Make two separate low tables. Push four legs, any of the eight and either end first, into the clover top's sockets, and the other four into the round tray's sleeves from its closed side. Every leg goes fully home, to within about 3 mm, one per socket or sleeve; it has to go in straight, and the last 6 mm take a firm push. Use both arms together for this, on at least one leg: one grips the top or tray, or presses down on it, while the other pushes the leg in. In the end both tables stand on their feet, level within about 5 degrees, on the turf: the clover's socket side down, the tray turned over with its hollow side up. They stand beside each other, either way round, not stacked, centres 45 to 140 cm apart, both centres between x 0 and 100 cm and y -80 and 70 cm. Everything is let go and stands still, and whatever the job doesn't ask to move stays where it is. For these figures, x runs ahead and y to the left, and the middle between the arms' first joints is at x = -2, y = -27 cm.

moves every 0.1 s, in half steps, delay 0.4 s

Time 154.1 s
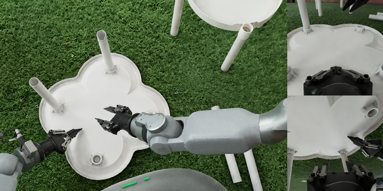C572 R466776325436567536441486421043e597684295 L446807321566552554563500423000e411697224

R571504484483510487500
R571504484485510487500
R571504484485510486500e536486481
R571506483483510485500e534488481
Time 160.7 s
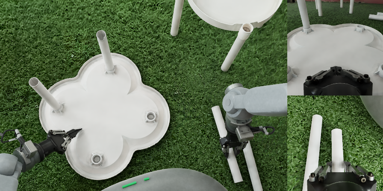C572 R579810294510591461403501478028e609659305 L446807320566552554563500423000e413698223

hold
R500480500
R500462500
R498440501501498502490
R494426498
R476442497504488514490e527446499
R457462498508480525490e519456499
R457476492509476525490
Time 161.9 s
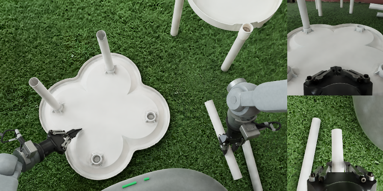C572 R572795296503594467406491466028e616647304 L446807320566552554563500423000e413698223

R453482497509476525490
R455484498509478525490
R452484499511478528490
R452484501511478526490
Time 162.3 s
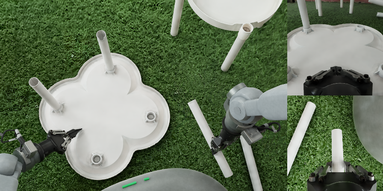C572 R561791296488596474417476449028e619644303 L446807320566552554563500423000e413698223

R452482501511478526490
R446482501511476528490
R448484500509476525490
R442486500511476526490
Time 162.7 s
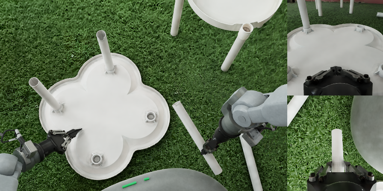C572 R550788297473594479434466433028e620642302 L446807320566552554563500423000e413698223

R436486499511478526490
R433486494509478525490
R428486497509478525490
R452490501508486517490
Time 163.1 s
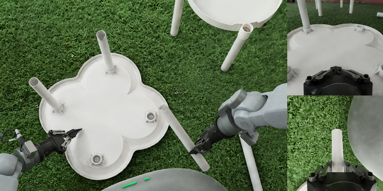C572 R538784297458589480454461420028e620642303 L446807320566552554563500423000e413698223

R451492499506486514490e489518503
R437488497509482519490
R439486502507486519490
R442488500508486517490
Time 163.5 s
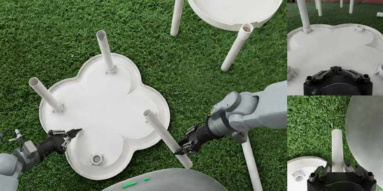C572 R525781296446581479475460412028e616645305 L446807320566552554563500423000e413698223

R435490496509482519490
R435488494507484519490
R437490497507486519490
R431488495509482519490
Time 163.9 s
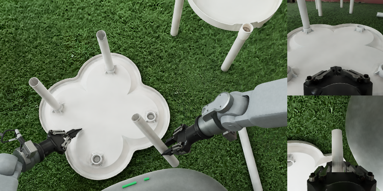C572 R515779295439576477489463408028e613648306 L446807320566552554563500423000e413698223

R439490495508484517490
R436488499507484519490e469528508
R433490496509482521490
R434488500507486519490
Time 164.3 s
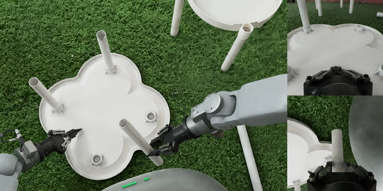C572 R502777294432568473505468405028e607652309 L446807320566552554563500423000e413698223

R434488498508486517490
R430488497509482519490
R437488495507484519490
R436490499507486519490
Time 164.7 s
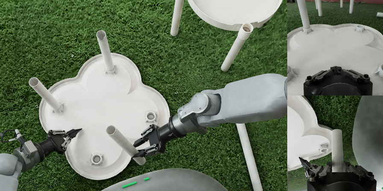C572 R489775293426560468521475405028e600658311 L446807320566552554563500423000e413698223

R431490495509484519490
R435490496510484517490
R438490497508486517490e465538490
R444492499506488516490e471542486
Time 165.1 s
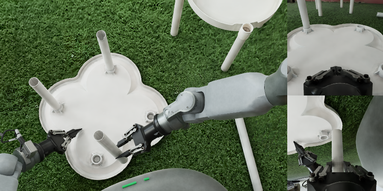C572 R477772291423552463534484407028e591662313 L446807320566552554563500423000e413698223

R449490504504492514490
R465506507504494509490
R481520503503496505490
R489526501e493534479
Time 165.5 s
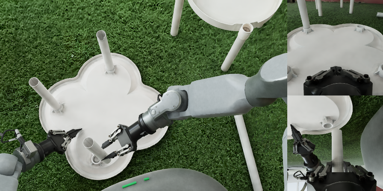C572 R465771289422545456546494412028e582668313 L446807320566552554563500423000e413698223

R493514502e503530480
R492506506
R497508510
R499514504
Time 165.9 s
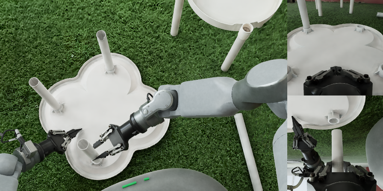C572 R459773289422541454551499414028e577674311 L446807320566552554563500423000e413698223

R498514501e501524482
R498514501e502526480
R494506507
R496502507
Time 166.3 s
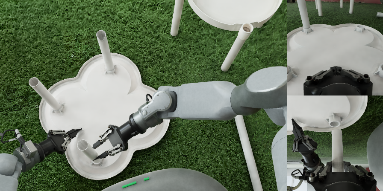C572 R459775290421541454550499413028e577678308 L446807320566552554563500423000e413698223

R498498501
hold
hold
hold
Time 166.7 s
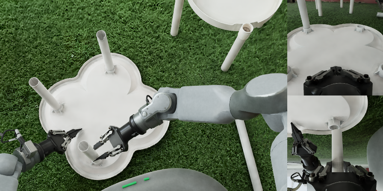C572 R459778290421541454550499413028e577681305 L446807320566552554563500423000e413698223

R495502505501500502490
R492506506
R495510505
R496508501
R498506499e504518485
R498504499e507520481
R498502508
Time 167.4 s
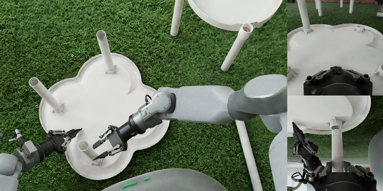C572 R458778290421541454550500414028e576682305 L446807320566552554563500423000e413698223

R499504510
R501504504
hold
hold
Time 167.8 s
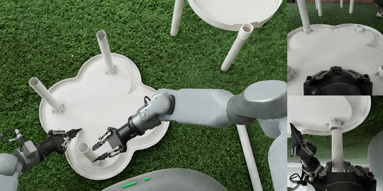C572 R458780290421541454551500414028e576684303 L446807320566552554563500423000e413698223

hold
R499500498
R499502498
R501504498
hold
R500504500e506514487
R500506500e507516483
R499504504
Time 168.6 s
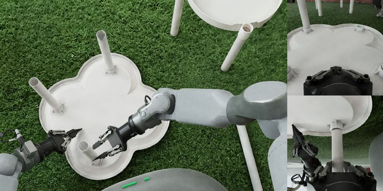C572 R458780290421541454550500414028e576685302 L446807320566552554563500423000e413698223

R501506504
R501510502
R500510500
R502512499
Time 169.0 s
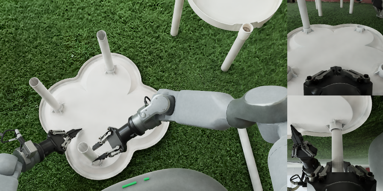C572 R458781290421540454550500414028e576687300 L446807320566552554563500423000e413698223

R501508498e502516484
R501506498e504514485
hold
hold
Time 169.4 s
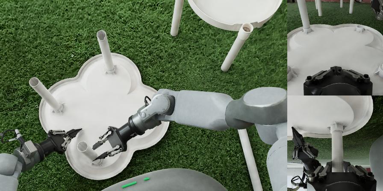C572 R458782291421540454550500413028e576688299 L446807320566552554563500423000e413698223

hold
R502504499 L500504500
R505508497 L500508500
R505512497 L500508500
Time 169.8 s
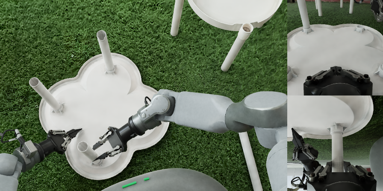C572 R458783291421541454550500413028e576690297 L446807320566552554563500423000e413699223

R505516497 L498508499
R505518497 L499508498
R507518498e499516483 L499508498
R507512498e502514484 L499508496
R507510498 L499508496
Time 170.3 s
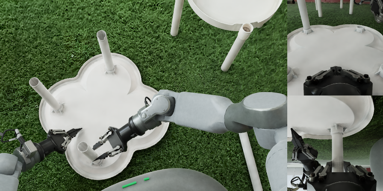C572 R458784291421540454550501413028e575690297 L446807321566552554563501422000e414699223

R507512498 L499508496
R507512498 L499508496
R507512498 L499508496
R507512498 L499508496
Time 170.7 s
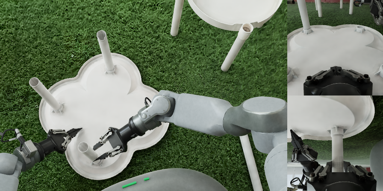C572 R458785291420539454550501413028e575692295 L446807321566552554563501422000e414699224

R507512498 L499508496
R507512498 L499508496
R507512498 L499508496
R507512498 L499508496
R507512498 L499508496
R507512498 L499508496
R507512498 L499508496
R502506499 L499504496
R499500498 L499500496
R499500498501500496517 L499500496
R501502498501500498517 L499500496
R502500499500500500514
R502502501
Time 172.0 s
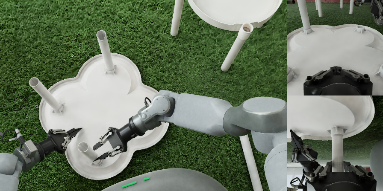C572 R458785291421540454550500413028e575692295 L446807321566552554563501423000e414699223

hold
hold
hold
R518492509
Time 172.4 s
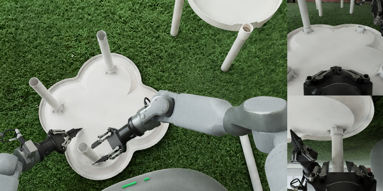C572 R457785290421541454550500413043e575692295 L446807321566552554564500423000e413699223

R532484519
R552478531501502498500
R561474534499504496500
R544482527
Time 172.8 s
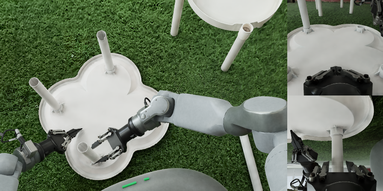C572 R458785290421541454550500413043e576692295 L446807321566552554563500423000e413699222

R548492513495510488500e560490488
R560498500491518479500e581484479
R548496501493514488500
R548494501493514488500
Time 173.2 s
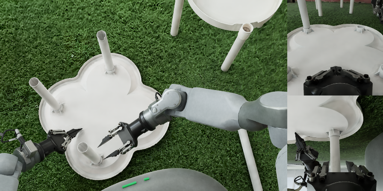C572 R467781295421542455549498413043e585688296 L446807321566552554563500423000e413699222

R558498500489522478500
R549500497494514486500
R549498497494514486500
R559500498491520479500
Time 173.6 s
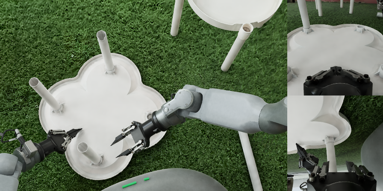C572 R477781295422548460540489409043e596685294 L446807321566552554563500423000e413699222

R547498496494512486500
R547498496494514486500
R559502496489520478500
R547500496494514486500
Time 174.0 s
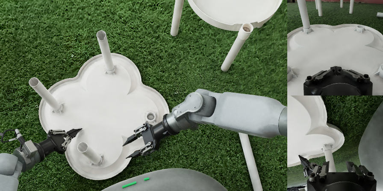C572 R487782295425557467525479406043e606681292 L446807321566552554563500423000e413699222

R546498500494514486500
R561500498489520478500
R546500500494514486500
R546498498494514486500
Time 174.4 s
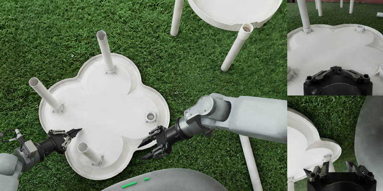C572 R498783294429564472511471405043e615675289 L446807321566552554563500423000e413699222

R559500498491520479500
R546500500494512486500
R544500500494512486500
R560502500491520479500
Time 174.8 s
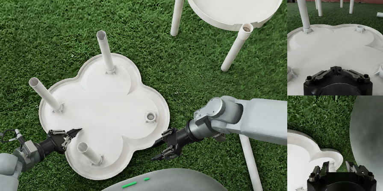C572 R508784293434571475497464407043e621671286 L446807321566552554563500423000e413699222

R546500498494514484500
R546498498494514484500 Le509506496
R558500500491520479500 Le509506496
R544500500494514486500
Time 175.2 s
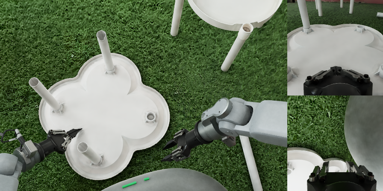C572 R518784293441578478481460410043e626667283 L446807321566552554563500423000e413699222

R544500500494514486500
R561500498491520479500
R546500500494512486500
R544500500494514486500
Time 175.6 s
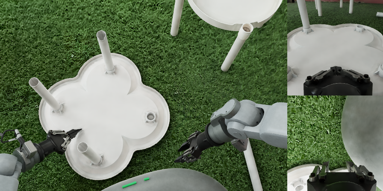C572 R529785292450584480465459416043e631662280 L446807320566552554563501423000e414699222

R560502500491520479500
R546500500494512484500
R543500502494514484500
R559500498491520479500
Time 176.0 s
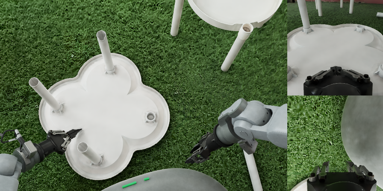C572 R539786291457588480451459423043e634659278 L446807320566552554563500423000e414699222

R546500500494512486500e507478504
R545500502494514486500e504478509
R563504497490520476500
R552504494494512484500
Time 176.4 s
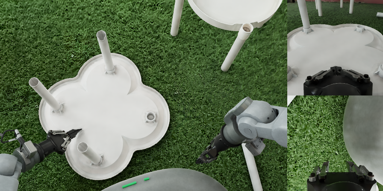C572 R549786290467592479437462432043e635657277 L446807320566552554563500423000e414699222

R546502500496512486500
R563504497489520478500
R545502502494514484500
R545502504496514484500e499484512
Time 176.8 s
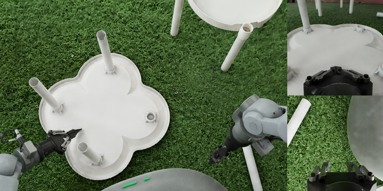C572 R560787290477594477425467442043e637653277 L446807320566552554563500423000e414699222

R561502496491520479500e498482514
R551504496492512483500
R551504496492512483500
R563504499489520478500
